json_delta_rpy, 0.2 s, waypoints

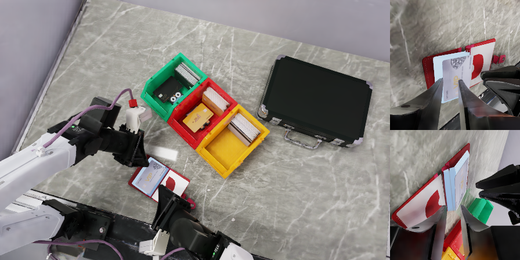R 140 87 39, 24 82 -52, 15 50 85, 22. L 215 167 50, 16 -60 -78, -23 -79 56, 23. Camera 143 -4 766, 26 7 -96, 27 -96 0

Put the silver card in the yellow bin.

{"right": {"position": {"x": 5.0, "y": 2.9, "z": 9.8}, "rotation": {"roll": 2.5, "pitch": -1.1, "yaw": -1.2}, "grip": 0.25}, "left": {"position": {"x": -4.6, "y": -1.9, "z": -18.6}, "rotation": {"roll": -0.1, "pitch": 0.6, "yaw": -0.7}, "grip": 0.29}}
